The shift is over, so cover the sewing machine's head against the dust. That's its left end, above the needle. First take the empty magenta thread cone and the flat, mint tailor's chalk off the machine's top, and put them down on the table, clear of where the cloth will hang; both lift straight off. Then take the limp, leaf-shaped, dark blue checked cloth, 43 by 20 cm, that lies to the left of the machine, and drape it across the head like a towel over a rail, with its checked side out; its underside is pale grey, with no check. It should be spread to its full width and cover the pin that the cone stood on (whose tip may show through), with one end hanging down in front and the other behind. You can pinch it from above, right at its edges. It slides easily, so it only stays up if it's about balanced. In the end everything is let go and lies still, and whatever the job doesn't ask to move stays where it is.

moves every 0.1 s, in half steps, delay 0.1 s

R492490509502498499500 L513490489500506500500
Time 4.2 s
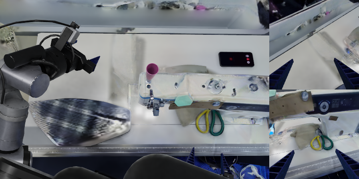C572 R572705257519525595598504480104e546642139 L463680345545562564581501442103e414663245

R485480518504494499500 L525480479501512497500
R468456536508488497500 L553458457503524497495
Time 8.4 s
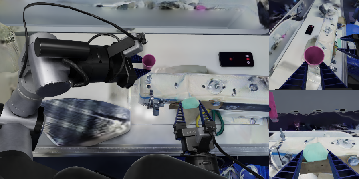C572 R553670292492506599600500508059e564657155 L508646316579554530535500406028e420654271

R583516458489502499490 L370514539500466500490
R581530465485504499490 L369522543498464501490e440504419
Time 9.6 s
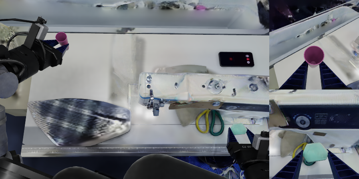C572 R600699276500553585600501499059e602631157 L442674349542554573586501449028e411661240

R556562486474502498490 L414588566497472499490
R542560493479502501490 L416590566497470499490
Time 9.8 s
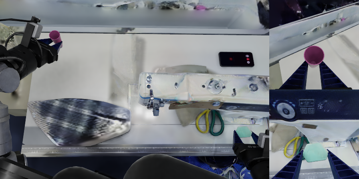C572 R608707274502562578600500497059e607628162 L431685357533554577592500461028e414663242

R532560496481502500490 L416588566498470501490
R520558498483500499490 L433590552499478498490
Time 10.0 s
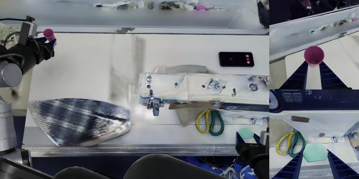C572 R612713273503568574600500496059e610627167 L422694364524554581596501471028e416664245

R516552503487500500490 L448592540499482498490
R509550503488500502490 L471592520497488499490
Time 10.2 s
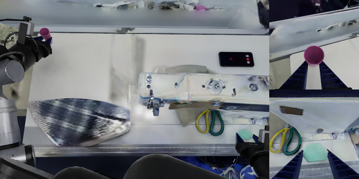C572 R614718274503571570600500496059e611628171 L416702369519553582597500478028e418664248

R507550502488500502490 L490582508
R508548504489500499490 L498576501
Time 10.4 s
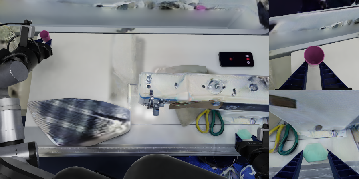C572 R616723274503574567600500496059e612630174 L415710370518554583598500479028e419664250

R506548504489500499490 L499570498
R501534504492500501490 L501552497
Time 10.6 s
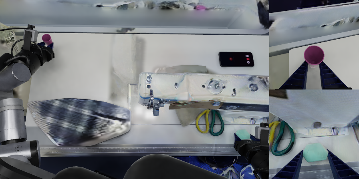C572 R617728274503577564600499495059e612632177 L414717370517554583598500479028e420664251

R501522502 L501536497
R498512501 L502516499
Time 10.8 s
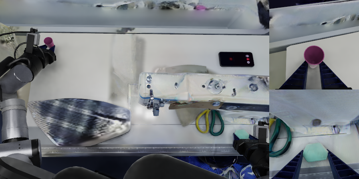C572 R617729274504577563600499495059e612633179 L414720370517554582598500479028e421664251

R496506499 L502506499
R494500502
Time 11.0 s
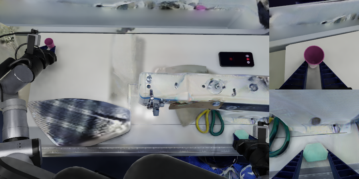C572 R618730274504578563600499495059e612633179 L414721370517554582598500479028e421664252

R494500500
R494500500
R494500500
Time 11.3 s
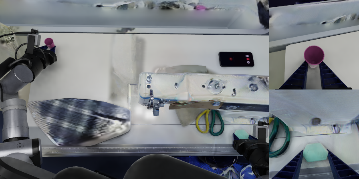C572 R617730274503578563600499495059e612633179 L414721370517554582598500479028e421664252

R496502499
hold
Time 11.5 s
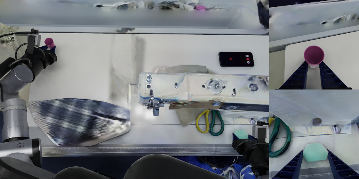C572 R617730274503577563600500495059e612633179 L415721370518554582598500479028e421664252

hold
hold
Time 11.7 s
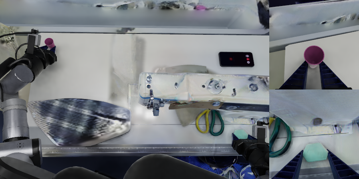C572 R617730274503578563600500496059e612633179 L415721370518554582598500479028e421664252

R500500500498500501520 L500502500500500500531
R500500500498500501520 L500502500500500500531
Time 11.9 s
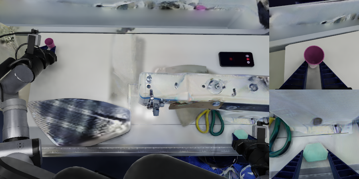C572 R616731274503578563600500495063e612633179 L414722370517554582598500479036e421664252

R503498501500500500515 L500500500500500500522
L500498500500500500505
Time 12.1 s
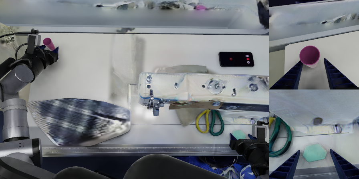C572 R616730274503578563600500496078e612633179 L414722370517554582598500479057e421664252

hold
hold
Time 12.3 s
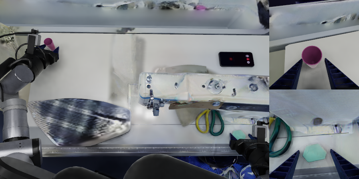C572 R617730274503578563600500495078e612633179 L415721370517554582598500479057e421664252

hold
R498490494 L499490492
R496478489 L497478484
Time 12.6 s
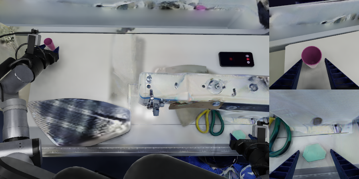C572 R617730274503578562600500495078e612632179 L415721369518554582598500479057e421664251

R490454476 L491452467500500500509
R483436468 L487430456500498500509
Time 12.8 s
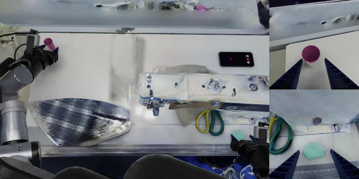C572 R616727272503578562600500495078e613630177 L415718367518555582598499479059e420665248

R449440468500484500500 L484436425492488501508
R418452474500472500500 L486452401483480499500
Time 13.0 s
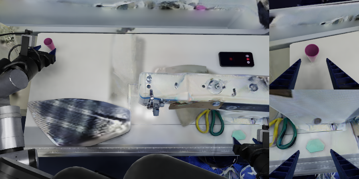C572 R613719268501578562600499499078e614623173 L413711359515557581599498484067e419666240

R395472482498464501500 L491480383473470496500
R385484490497458499500 L491500377469462495500
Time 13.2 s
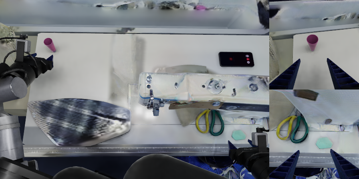C572 R602716266493579562599499512078e615620172 L411709347507565575600495495068e422668232

R381490491498456501496 L496510373466460494500e514500434
R381490491498456501500 L494508373466460494500e498492442
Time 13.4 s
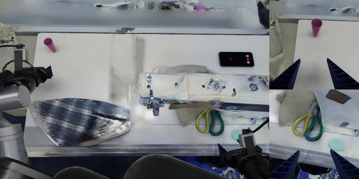C572 R590715265484579559596499528077e616619174 L411711333498574567599492512068e424668226

R383492490496456499500 L493512372465462497494
R380490493496456501500 L496514373466460494494
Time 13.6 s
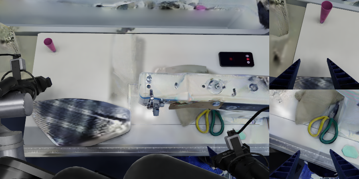C572 R579715263475580554590499543075e616620176 L410712319490583555596494527067e425668221

R384488494499458503500 L498512379468460494494e493488465
R388490493498460501500 L497512381468462494500e477482468
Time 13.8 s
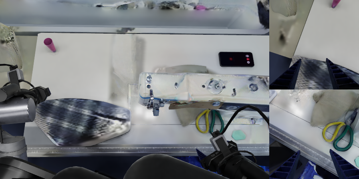C572 R567714263467581549583500556075e617622180 L410714306485589543590494543063e425667217

R418492495498470501500 L494508411474476498500
R445492499501480502500 L497506446485484499500
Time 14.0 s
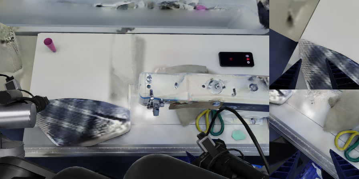C572 R558713262461581544575500566075e616625183 L409715296482593532586499552062e424666215

R477496499500492500500 L499502477494492500500e480490492
R487498500 L499500492e479490494
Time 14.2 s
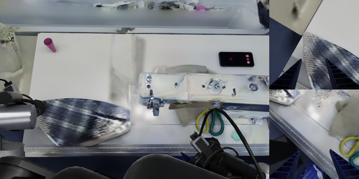C572 R555713262460581542573500568075e616626184 L409715293482594528583500555062e423665214

hold
hold
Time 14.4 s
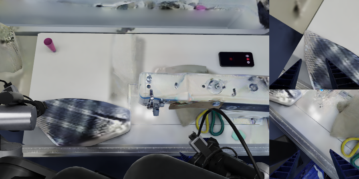C572 R555713262460581542573500568075e616627184 L409715293481594528583500555062e422665214

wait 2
L494508502505500503495
L487518504508500506495
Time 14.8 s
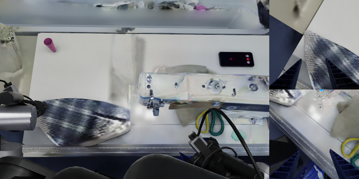C572 R555713262460581542573500568075e616627184 L409716294481593530584500555060e422665212

L473538502514498510487e491478453
L464554506521498514490e491470440
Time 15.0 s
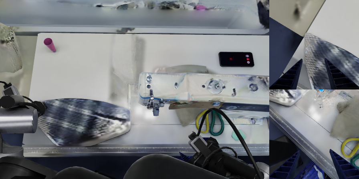C572 R555713262460581542573500568075e616627184 L407718295478591536583499555053e422663208

L468554500513500513492
L483546499504498505500
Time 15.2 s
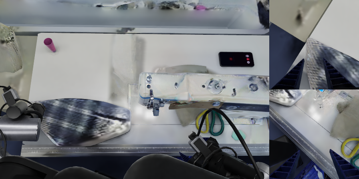C572 R555713262460581542573500568075e616627184 L403724295473587541583500555047e422661205

L489534506e472488505
L494528506e461484509
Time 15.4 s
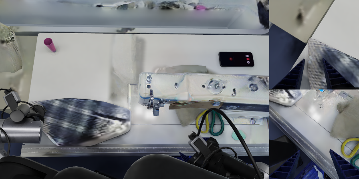C572 R555713262460581542573500568075e616627184 L402727297472586542583499556046e420660204

L494520502
L496514501
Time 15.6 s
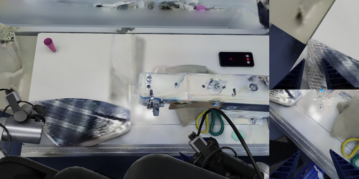C572 R555713262460581542573500568075e616627184 L402729297472587541583500556046e417659205

L497506503500500500460e484492503
L498502501500500500460e484492503
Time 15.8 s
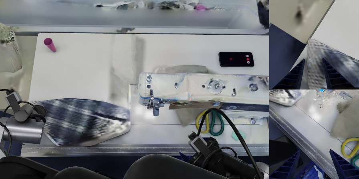C572 R555713262460581542573500568075e616627184 L401730297472587542583500556032e416659205

L499502498500502500468
L499502498500500500488
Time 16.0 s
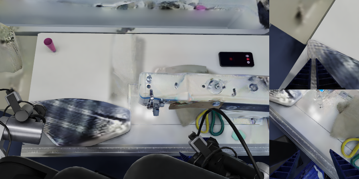C572 R555713262460581542573500568075e616627184 L401730297472587542583500556011e415658206

L497502499500500500492
L497502499498500501492
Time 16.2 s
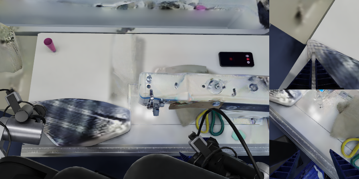C572 R555713262460581542573500568075e616627184 L401730297473587542583500556009e415658205

L498502501500500500492
hold
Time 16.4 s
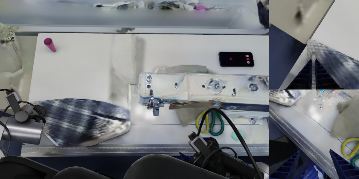C572 R555713262460581542573500568075e616627184 L401730297472587542583500555009e415658206

hold
hold
